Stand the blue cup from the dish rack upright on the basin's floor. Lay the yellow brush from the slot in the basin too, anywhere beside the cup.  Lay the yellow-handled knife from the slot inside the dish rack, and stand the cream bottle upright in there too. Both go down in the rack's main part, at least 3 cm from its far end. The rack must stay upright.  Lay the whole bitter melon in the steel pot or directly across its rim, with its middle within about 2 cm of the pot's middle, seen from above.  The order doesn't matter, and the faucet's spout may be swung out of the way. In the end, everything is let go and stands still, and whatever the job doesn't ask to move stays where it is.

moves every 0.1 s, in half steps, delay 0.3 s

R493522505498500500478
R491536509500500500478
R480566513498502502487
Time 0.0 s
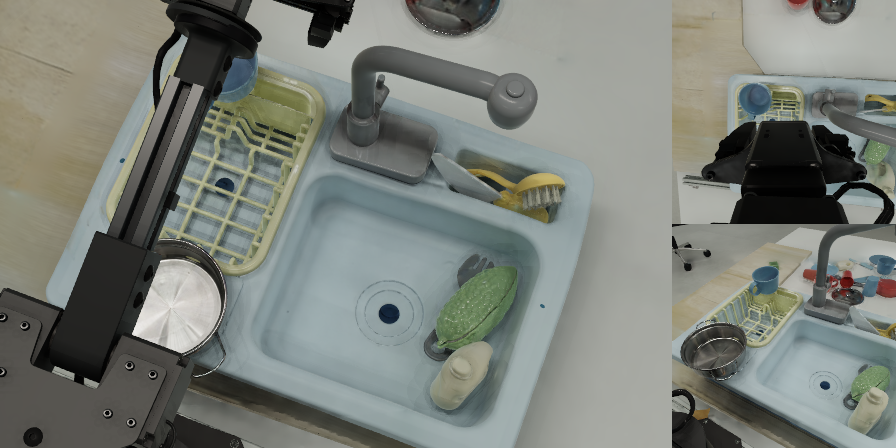C571 R490645339497598518405492530052

R473586518496502501500
R469592518494502501500
R471592518492502501500
R478570513494500499500
R484550510
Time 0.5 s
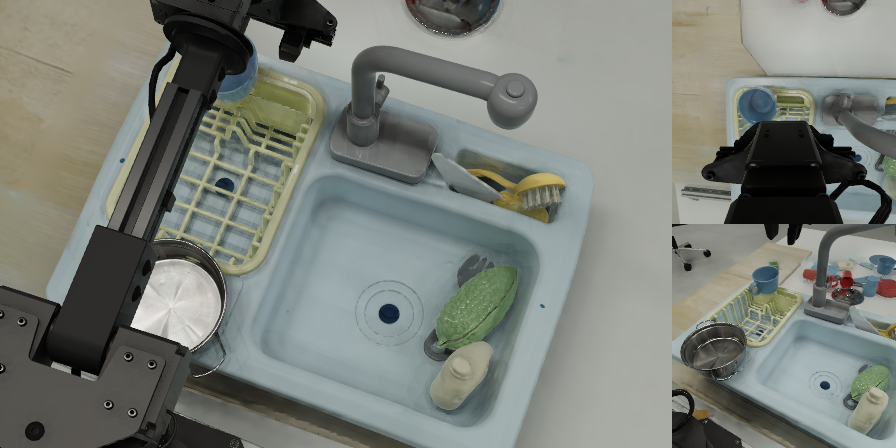C571 R487659342496599516406491533030

R493522505
R498504502
hold
hold
R501512504
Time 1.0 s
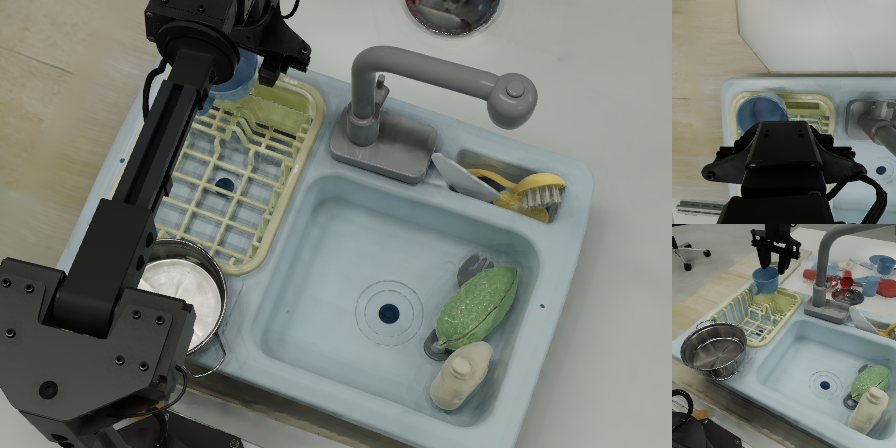C571 R482672344496599512406492534030

R501524504
R499534504
R499538504
R499534504
R500530502
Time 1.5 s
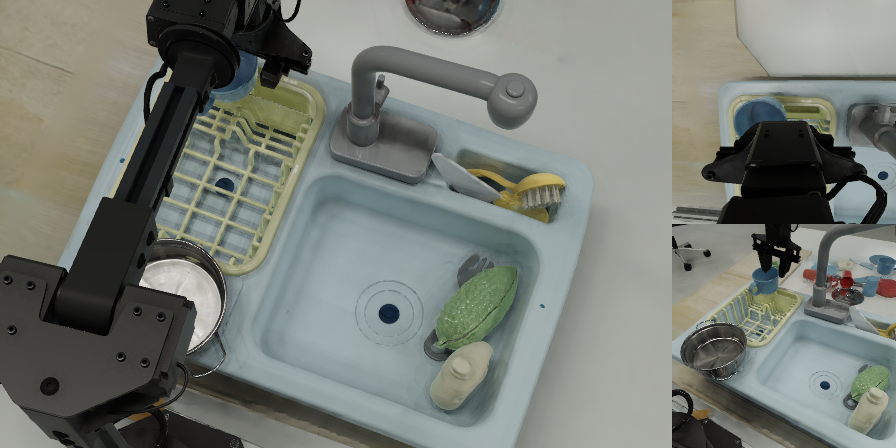C571 R483675345496599514406492534030

R500516502500498500470
R500508500498498500470
R500500502500498500484
R500502502500498500495
R500502500500498500495
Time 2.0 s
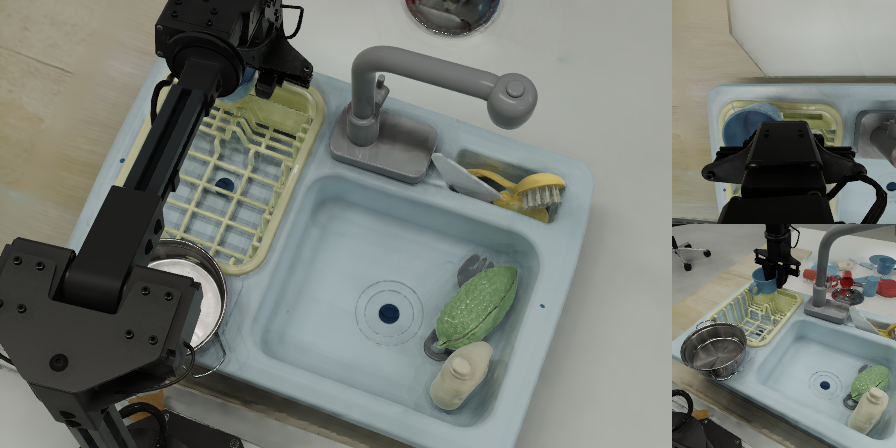C571 R483681346497599513407492535011

R502500500500498500495
R500480498
R498460498
R497454495
R500450500
R500464500
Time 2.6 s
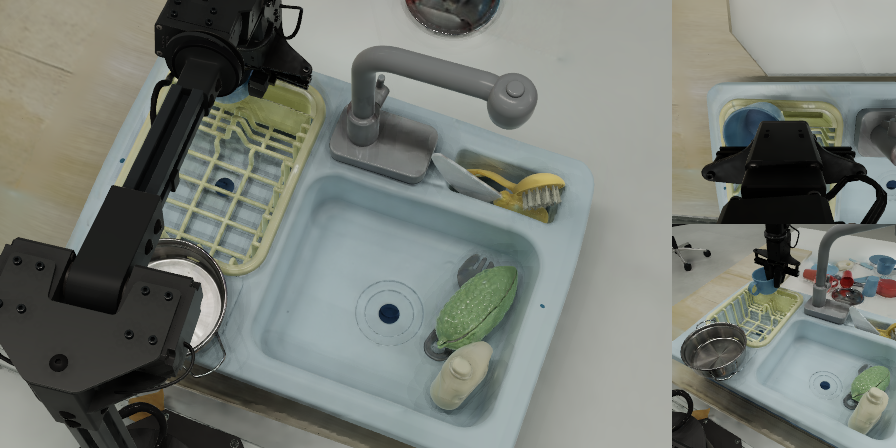C571 R482681345496599511407492535005

R502476502
R502486502
R502488500
R502488500
R500490500
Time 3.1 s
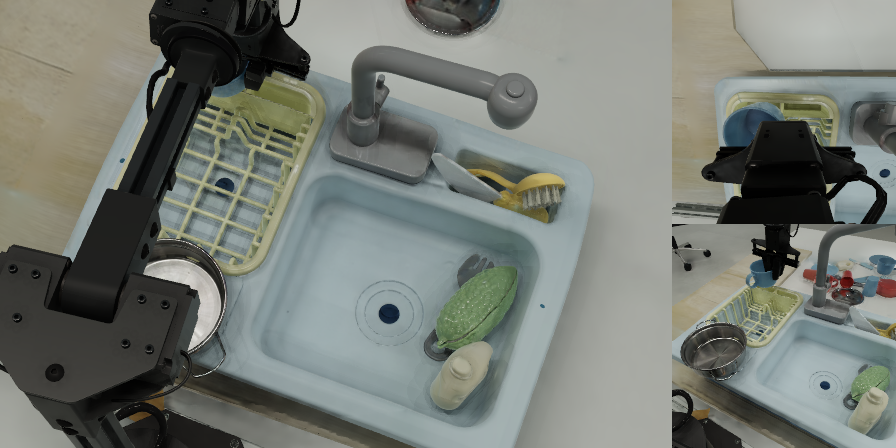C571 R482676344495599509406492534005

R500494500
hold
hold
hold
R501498482
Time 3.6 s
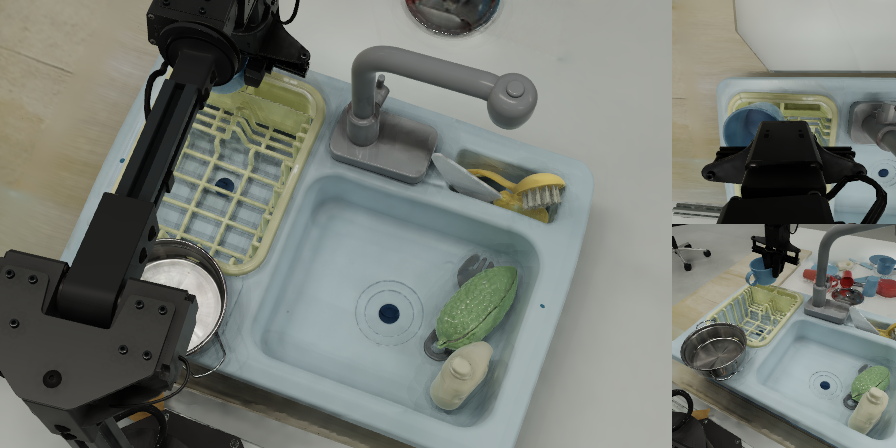C571 R482675345496599511406492534005

R502500460
R506500430
R511502409
R533502398500502502495
R547502398499504504495
R565506400495508505495
R572508405495508507495
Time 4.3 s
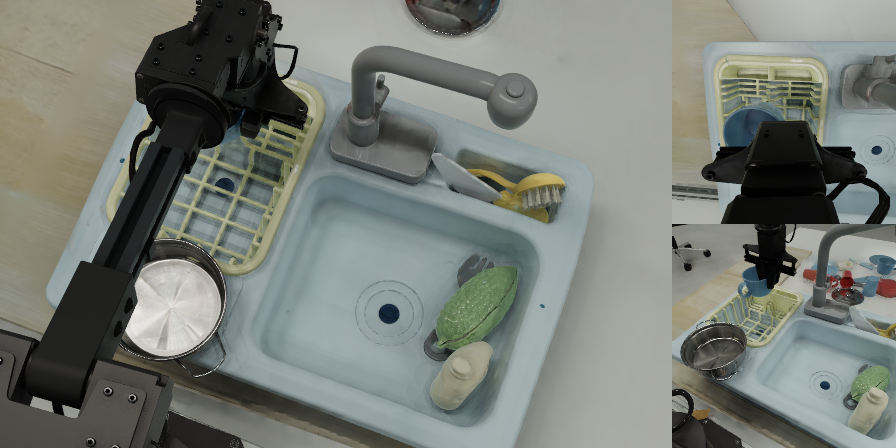C571 R483675331496599509406493532005

R578516408493510507495
R578522408493512507495
R564536422493510507495
R552550437495510507495
R532568460497506506495
